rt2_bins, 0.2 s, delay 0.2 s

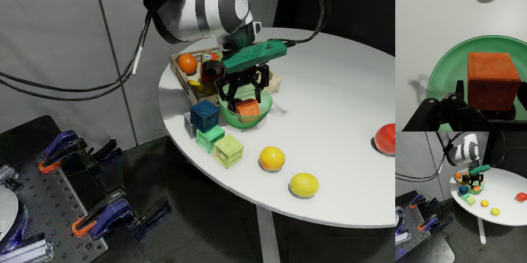R 620 -76 73, 8 -30 -95, -87 45 -21, 68. Camera 158 -384 511, 47 52 -71, 74 -67 1

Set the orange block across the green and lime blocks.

0 128 128 128 128 128 128 56
